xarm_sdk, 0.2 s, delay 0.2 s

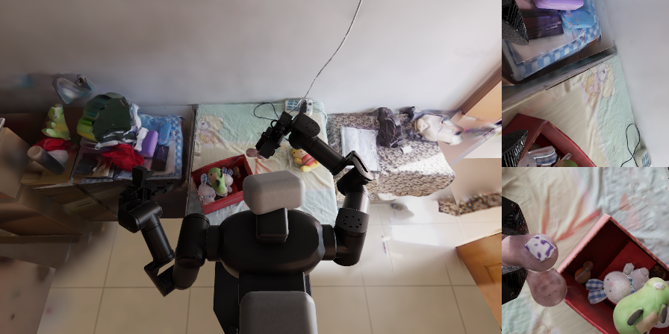R 480 1 244, 8 27 -96, 44 86 27, 32. L 374 448 222, 75 -29 -59, -38 -92 -3, 92. Camera -187 48 1382, 46 1 -89, 0 -100 -1
right.set_servo_cartesian([480.3, 1.3, 243.9, 164.2, -2.7, 153.9])
right.set_gripper_position(290)
left.set_servo_cartesian([374.0, 448.2, 222.0, -176.7, -54.0, -25.3])
left.set_gripper_position(850)

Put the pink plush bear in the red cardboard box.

right.set_servo_cartesian([467.4, 3.2, 245.7, 165.5, -6.6, 152.9])
right.set_gripper_position(0)
